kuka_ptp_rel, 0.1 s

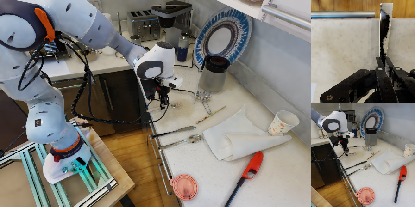R joints -20 -2 4 -138 0 137 9, 465 -137 26, -1 -1 -100, 44 90 -1, 9. Camera 38 -571 658, 46 53 -71, 75 -66 0

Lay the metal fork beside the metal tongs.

GRIP(0.1)
